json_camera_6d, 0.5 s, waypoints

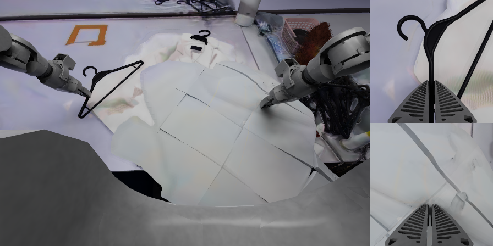R 347 -76 657, -5 25 97, 98 -18 9, 7. L -484 -139 741, -4 17 98, 99 17 1, 11. Base. Head 0 59. Camera 653, -1 -51 -86
{"right": {"position": [0.347, -0.076, 0.657], "rotation": [-0.195, -0.953, 0.231, 0.980, -0.177, 0.094], "gripper": 0.007}, "left": {"position": [-0.484, -0.139, 0.741], "rotation": [0.162, -0.971, 0.175, 0.986, 0.166, 0.009], "gripper": 0.011}, "base": [0.000, 0.000, 0.000], "head": [0.000, 1.038]}

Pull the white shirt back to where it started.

{"right": {"position": [0.348, -0.076, 0.654], "rotation": [-0.196, -0.951, 0.237, 0.979, -0.179, 0.093], "gripper": 0.007}, "left": {"position": [-0.484, -0.139, 0.741], "rotation": [0.162, -0.971, 0.175, 0.986, 0.166, 0.009], "gripper": 0.000}, "base": [0.000, 0.000, 0.000], "head": [0.000, 1.038]}
